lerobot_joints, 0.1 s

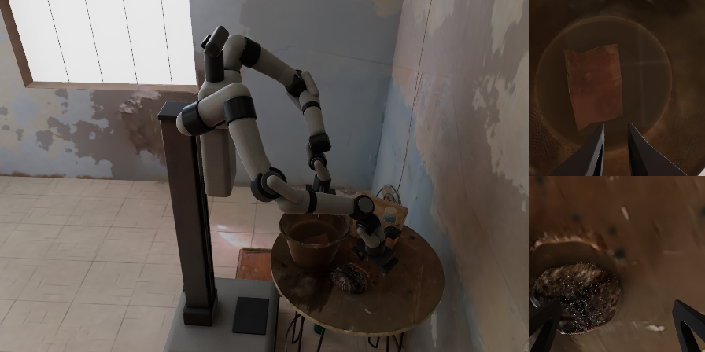R joints -30 34 -32 -74 -5 48 -53, 562 -272 99, 12 18 -98, 74 -68 -4, 88. L joints -58 9 -82 -92 36 57 -27, 373 -118 175, -12 -27 -96, -99 4 12, 19. Torso joints 709. Base. Camera 303 -1325 1150, -7 82 -56, 100 9 0
{"right_j1.pos": -30.3, "right_j2.pos": 33.9, "right_j3.pos": -32.5, "right_j4.pos": -74.0, "right_j5.pos": -5.2, "right_j6.pos": 48.1, "right_j7.pos": -53.3, "right_grip.pos": 98, "left_j1.pos": -58.1, "left_j2.pos": 8.9, "left_j3.pos": -82.4, "left_j4.pos": -91.8, "left_j5.pos": 36.4, "left_j6.pos": 57.1, "left_j7.pos": -27.3, "left_grip.pos": 21, "t1.pos": 709.1, "forward.pos": 0.0, "left.pos": 0.0, "turn_left.pos": 0.0}

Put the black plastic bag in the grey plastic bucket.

{"right_j1.pos": -30.3, "right_j2.pos": 31.7, "right_j3.pos": -31.4, "right_j4.pos": -72.0, "right_j5.pos": -5.1, "right_j6.pos": 53.4, "right_j7.pos": -51.8, "right_grip.pos": 99, "left_j1.pos": -60.2, "left_j2.pos": 12.0, "left_j3.pos": -81.4, "left_j4.pos": -98.2, "left_j5.pos": 38.3, "left_j6.pos": 59.0, "left_j7.pos": -23.8, "left_grip.pos": 23, "t1.pos": 709.1, "forward.pos": 0.0, "left.pos": 0.0, "turn_left.pos": 0.0}
